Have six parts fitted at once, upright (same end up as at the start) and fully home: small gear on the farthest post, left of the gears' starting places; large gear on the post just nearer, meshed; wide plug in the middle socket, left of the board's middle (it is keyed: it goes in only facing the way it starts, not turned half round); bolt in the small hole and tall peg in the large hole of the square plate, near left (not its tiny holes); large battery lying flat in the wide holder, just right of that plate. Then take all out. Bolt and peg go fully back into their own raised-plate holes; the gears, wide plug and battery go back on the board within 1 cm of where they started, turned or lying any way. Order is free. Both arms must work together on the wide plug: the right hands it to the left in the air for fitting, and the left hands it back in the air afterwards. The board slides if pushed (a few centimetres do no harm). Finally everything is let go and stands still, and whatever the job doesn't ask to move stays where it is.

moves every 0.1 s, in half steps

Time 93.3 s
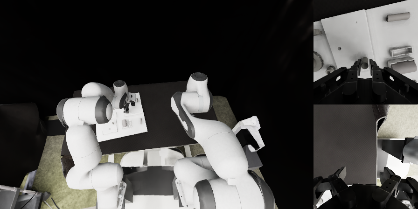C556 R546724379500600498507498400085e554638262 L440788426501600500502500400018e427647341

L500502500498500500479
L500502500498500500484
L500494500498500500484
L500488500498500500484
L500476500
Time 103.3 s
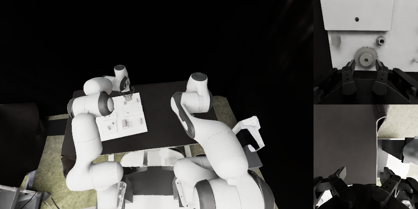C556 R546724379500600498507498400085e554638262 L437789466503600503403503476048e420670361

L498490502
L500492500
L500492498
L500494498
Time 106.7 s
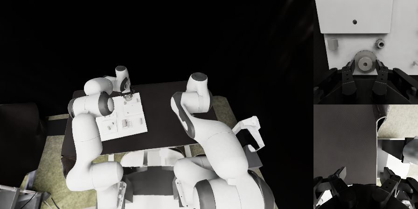C556 R546724379500600498507498400085e554638262 L437792464500600500403500477048e420671362

hold
hold
L500498500498500500460
L500498500498500500460
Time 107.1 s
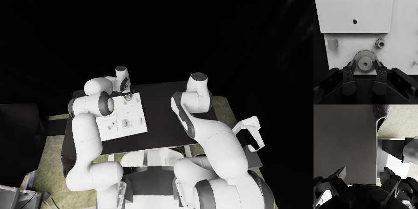C556 R546724379500600498507498400085e554638262 L437792465500600501403500477040e420671362

L500498500498500500460
L500500500498500500465
L500500500498500500469
L500500500498500500469
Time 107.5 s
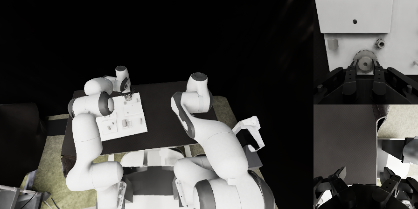C556 R546724379500600498507498400085e554638262 L437792465500600501403500477031e420671362

R492504512502492500460 L500490500498500500469
R486510521503484497460 L500482500
R467522548509464496460 L500468500
R451532576513448493462 L500454500
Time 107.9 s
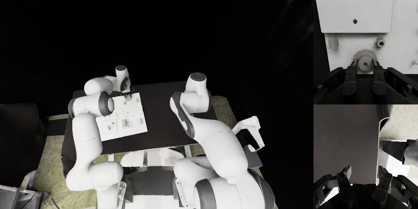C556 R544725382500600501516501401057e554638265 L437791465500600500403500478031e420671361

R432548604518428488472 L486440491
R420558625519414486481 L474430481502500500490
R411564639519406486491 L438436458506500501490
R406564647519402486500 L404448432510500500490
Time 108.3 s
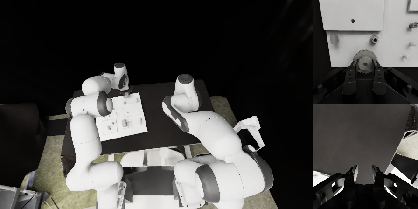C556 R534732396504599513554509416034e555633277 L433783465498600502403499476031e419666358

R406564653519402486500 L377466412514502499490
R404562657521400485500 L364478400518504498490
R404562657521400485500 L375490402518506498490
R405564659521400485500 L395494408516506501490
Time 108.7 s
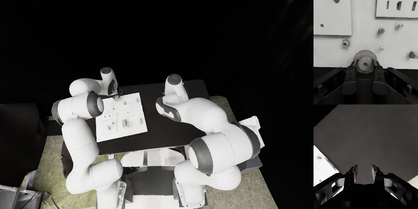C556 R521740415501597526588512454034e551630298 L413782455498599510403500475031e412657350

R405564659521400485500 L429504425512506499490
R405566661523400485500 L457512444512506499490
R408564656523406485500 L484514464508506500490
R411562650522412487500 L497516478506508501490
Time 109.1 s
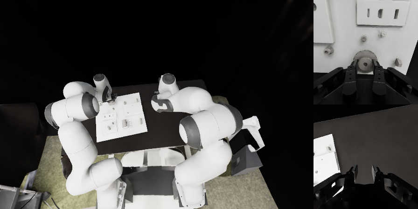C556 R510748432494594534600508496034e546632317 L405784448498599514403501474031e410654346

R423552629518426490500 L503512487504508499490
R431542611517438492500 L503510493504506499490
R445530589513454495500 L499506496504506501490
R458522574512464498500 L500504498504506501490
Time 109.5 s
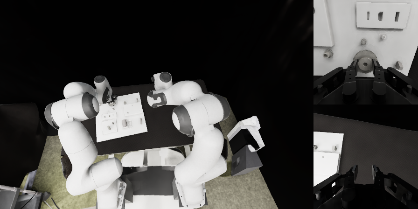C556 R500755447487592537595501532034e541638333 L405786447498599514403501475031e409654346

R473512555508478500500 L498502498504506501490
R482506541506486501500 L500502500504506499490
R488502529505494503500 L500502500504506499490
R489500525505496503500
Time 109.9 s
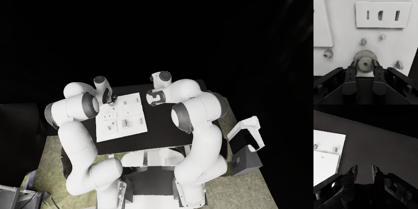C556 R498756450485591538592499538034e541640337 L405786447498599515403502476031e409654346

R490500521505498503500
R490500521
R494502518
R495504513
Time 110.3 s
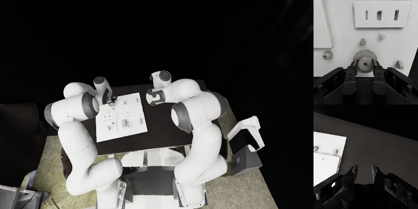C556 R497756452484591539592499539034e540640338 L405786447498599516402502478031e409654346

R498504509
hold
hold
R500496498 L504498499
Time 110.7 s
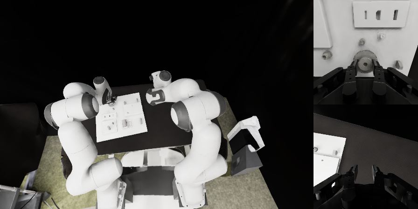C556 R497757453484590539592500539034e540641339 L405786447498599516402502478031e409654346

R499496496 L504498499
R501496496
R501498496
R501498496
R501498496
R501498496
R501498496
R501498496
R501498496
R501498496
R501498496
R501498496
R501498496
R501498496
R503500495
R501500496
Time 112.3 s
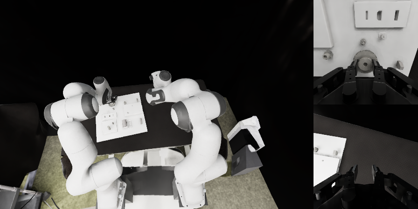C556 R497756453484590540592500539034e540641339 L405786447499599516403502478031e409654346

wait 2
L500502500
L500506500
L500510502
L498512502
L499516504
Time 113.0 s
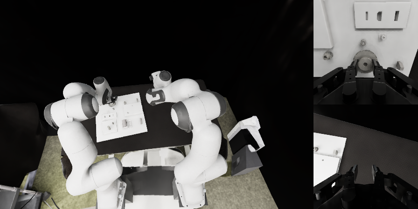C556 R497756453484590539592500539034e540641338 L405787446499599516403502478031e409654346

L499518506
L498522509
L498524511
L497524513
L495522517
L494518522
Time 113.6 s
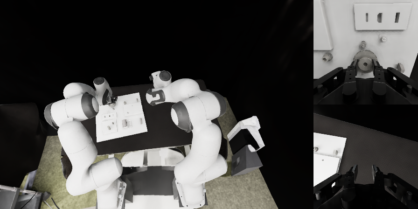C556 R497756453484590539592500539034e540641338 L405788446499599515403502478031e409654346

L495518526
L494518528
L494518530
L494518532
L494518532
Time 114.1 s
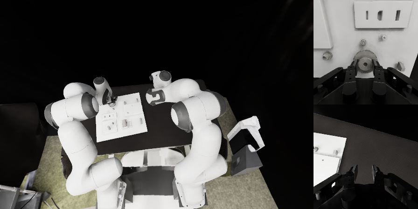C556 R497756453484590539592500539034e540641338 L405788447499599516403502478031e409655347

L494520530496500501490
L495522526492500500490
L496524519485500499490
L499526516479500498490
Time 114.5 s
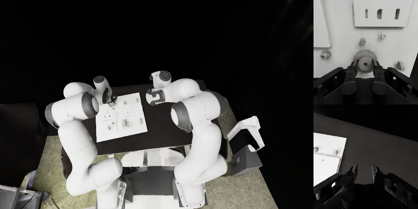C556 R497756453484590539592500539034e540641338 L405788447499599513403502477031e408656348

L501528514477500499490
L500530510477502497490
L500536508481502498490
L501540506487502499490
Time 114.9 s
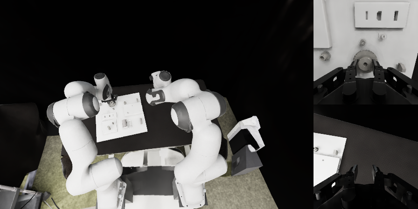C556 R497756453484590539592500539034e540641338 L405789448500600504403501477031e408658350

L501540506491502498490
L501540504492502500490
L500540502494502499490
L500534502494502499490
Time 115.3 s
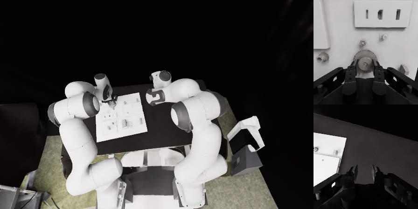C556 R497756453484590539592500539034e540641338 L405792448501600503403501477031e407660351

L500530502
L500528502
L500528502
L500528502
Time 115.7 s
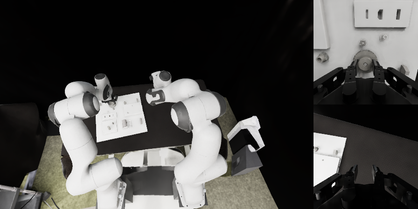C556 R497756453484591539592500539034e540641338 L405792448501600502403501477031e407660351

L500528502
L500528502
L500528502
L500512500498500500514
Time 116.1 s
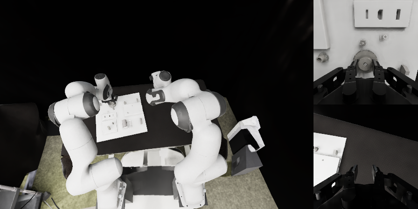C556 R497756453484591539592500539034e540641338 L405792448501600502403501477031e407660351

L500498498500500500514
L500498498500500500514
L500498498500500500514
L500488498500500500506
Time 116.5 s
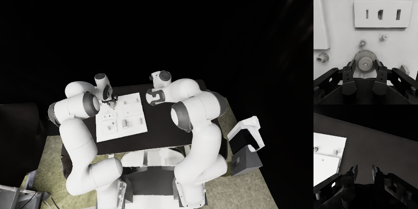C556 R497756453484590539592500539034e540641338 L405792448501600502403501477045e407660351

L500478500
L500464500
L500450498
L518444500
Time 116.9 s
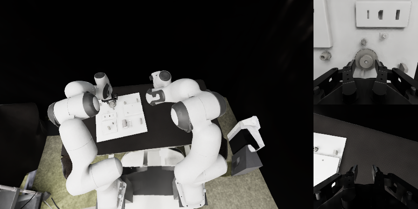C556 R497756453484590539592500539034e540641338 L405790448501600503403502477046e408659351

L538442504
L578456510498502502484
L610470518498500502484
L623488521498498502488
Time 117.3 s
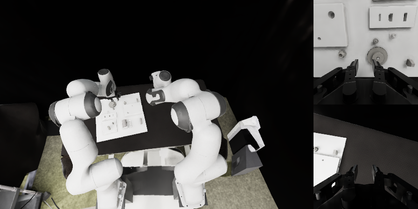C556 R497756453484590539592500539034e540641338 L416783450502600503402502479031e412656349

L621500523
L589514522499494504500
L556526523501494504500
L519532521501494504500
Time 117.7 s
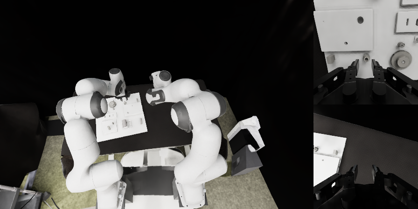C556 R497756453484590539592500539034e540641338 L433783451502600502402503480030e418657351

L496534521501494504500
L484526522501494504500
L485518524503494505500
L488510523503496505500
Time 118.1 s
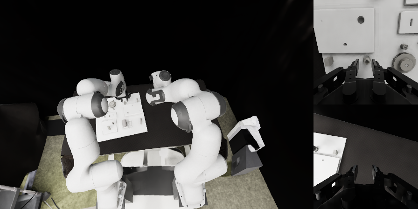C556 R497756453484590539592500539034e540641338 L432786450502600501402503479030e418658352

L492506522503496505500
L492506522503496505500
L492506520503496505500
L494508518503496505500
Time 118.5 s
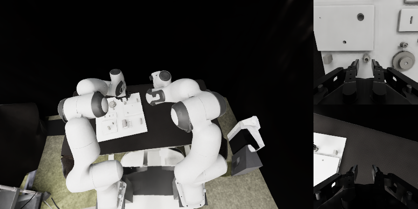C556 R497756453484590539592500539034e540641338 L432786452501600502402502478030e418659353

L497508513
L500506508
L501502504
hold
